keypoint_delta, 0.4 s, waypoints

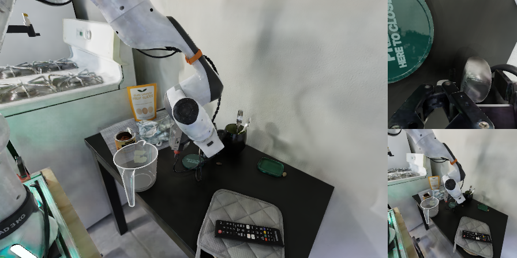R 95 476 630, 31 76 57, 21 -64 74, 55. Camera 513, 2 53 85, 100 -3 0

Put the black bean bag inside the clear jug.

R499498500502496505500502498
